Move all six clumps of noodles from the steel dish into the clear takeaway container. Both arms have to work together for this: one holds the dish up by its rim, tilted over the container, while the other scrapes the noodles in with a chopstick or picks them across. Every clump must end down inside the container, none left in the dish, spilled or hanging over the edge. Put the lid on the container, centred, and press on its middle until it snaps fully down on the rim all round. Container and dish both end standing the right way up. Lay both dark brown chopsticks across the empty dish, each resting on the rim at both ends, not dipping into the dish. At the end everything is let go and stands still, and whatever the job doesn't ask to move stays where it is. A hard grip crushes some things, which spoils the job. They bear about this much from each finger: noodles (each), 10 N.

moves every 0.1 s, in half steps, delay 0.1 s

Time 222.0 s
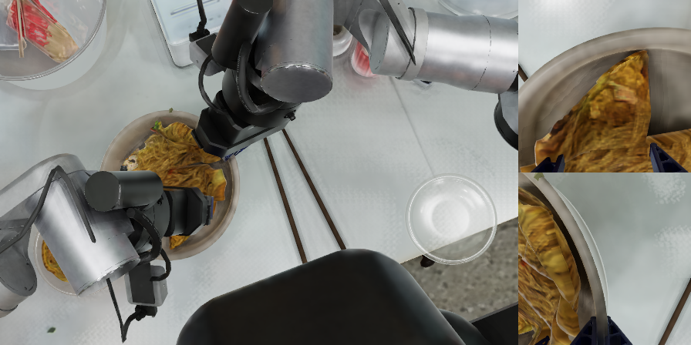C579 R492738301468593483580536548007e575675305 L480742287525596515403523510056e413688234

L502512501
L502512501
L504512499
L504512499
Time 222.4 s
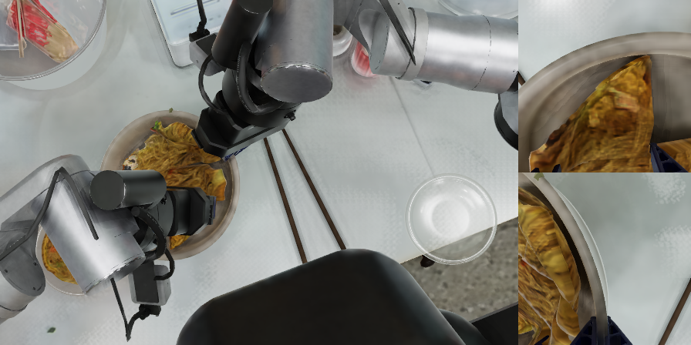C579 R492738301468593483580536548007e575675305 L480744287524596515403523510056e414691233

L501506498498500499495
L501502498498500499495e505510497
L501502498500500500495e505510497
L501502498500500500495
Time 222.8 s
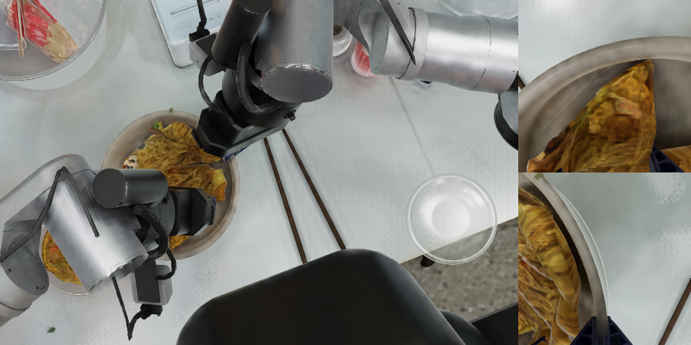C579 R492738301468593483580536548007e575675305 L481745287525596514403523509052e415692233

L501500498500500500495
hold
hold
hold
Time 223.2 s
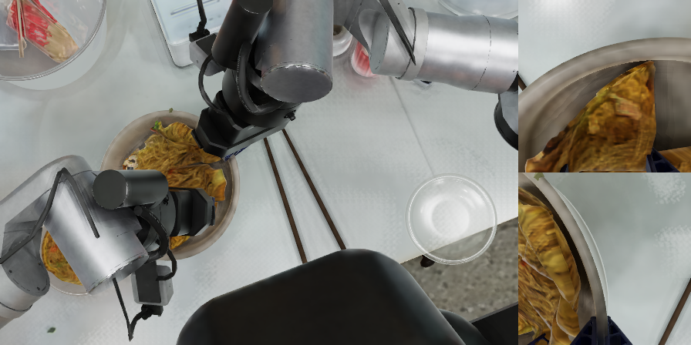C579 R492738301468593483580536548007e575675305 L481745287525596514403523509048e415692233

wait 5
L495480496
L489460493
L475448493499504502500
L465448491499508504500
L447472490499514510500
